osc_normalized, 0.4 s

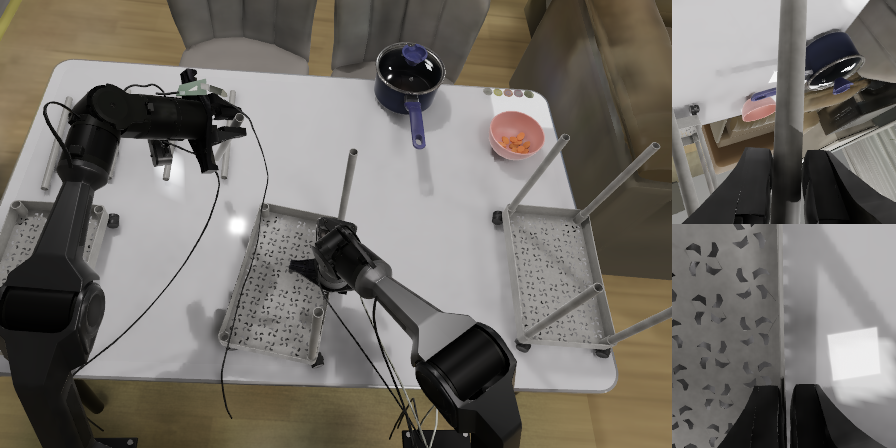R 341 -45 59, 12 -1 -99, -14 -99 0, 2. L 513 138 290, 49 -65 -58, 87 29 40, 13. Camera -3 -2 919, 48 -4 -88, 5 -100 8

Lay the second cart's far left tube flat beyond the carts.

[0.000, 0.000, 0.000, 0.000, 0.000, 0.000, 1.00, 0.110, 0.240, -0.207, 0.371, -0.190, -0.196, 1.00]
